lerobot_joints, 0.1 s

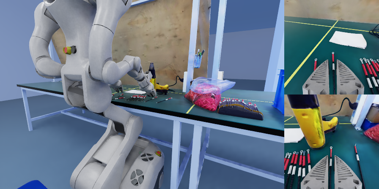R joints -106 4 -13 -128 2 -57 -17, 509 -139 26, 76 -2 -65, -3 -100 0, 19. L joints 110 -5 20 -129 -16 46 48, 467 169 40, 72 26 -64, 33 -94 0, 27. Camera -435 -601 253, 84 50 -20, 51 -86 0
{"right_j1.pos": -106.0, "right_j2.pos": 3.9, "right_j3.pos": -13.5, "right_j4.pos": -128.0, "right_j5.pos": 2.5, "right_j6.pos": -56.6, "right_j7.pos": -17.4, "right_grip.pos": 16, "left_j1.pos": 110.4, "left_j2.pos": -5.2, "left_j3.pos": 20.0, "left_j4.pos": -129.0, "left_j5.pos": -15.9, "left_j6.pos": 46.4, "left_j7.pos": 48.0, "left_grip.pos": 22}

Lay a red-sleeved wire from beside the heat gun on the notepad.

{"right_j1.pos": -106.0, "right_j2.pos": 3.8, "right_j3.pos": -13.4, "right_j4.pos": -127.1, "right_j5.pos": 2.6, "right_j6.pos": -55.5, "right_j7.pos": -17.2, "right_grip.pos": 16, "left_j1.pos": 110.4, "left_j2.pos": -5.2, "left_j3.pos": 20.0, "left_j4.pos": -129.0, "left_j5.pos": -15.9, "left_j6.pos": 46.4, "left_j7.pos": 48.0, "left_grip.pos": 22}
